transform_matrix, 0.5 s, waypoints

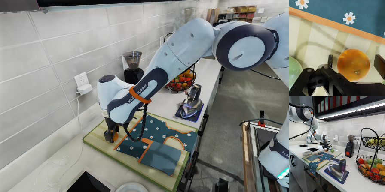R 714 186 32, 10 3 -99, -26 97 1, 71. Camera 301 537 603, 43 -72 -54, -88 -47 -7
matrix: -0.961 -0.257 0.101 0.714 -0.255 0.966 0.033 0.186 -0.106 0.006 -0.994 0.032; gripper: 0.071

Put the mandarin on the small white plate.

matrix: -0.957 -0.259 0.131 0.723 -0.257 0.966 0.035 0.187 -0.135 0.000 -0.991 0.023; gripper: 0.070
